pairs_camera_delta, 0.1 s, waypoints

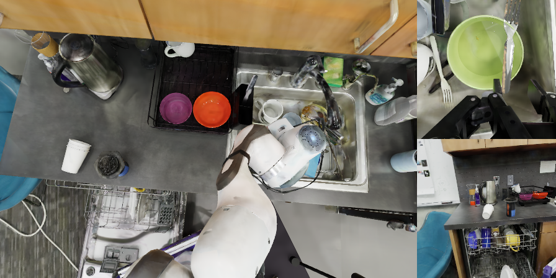R 235 55 917, 0 17 99, -33 93 -16, 37. Camera 1123, 0 -21 -98

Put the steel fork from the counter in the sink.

position x=-1 y=+7 z=-1 rotation rx=-2.4 ry=+0.8 rz=+0.9 grip=-1
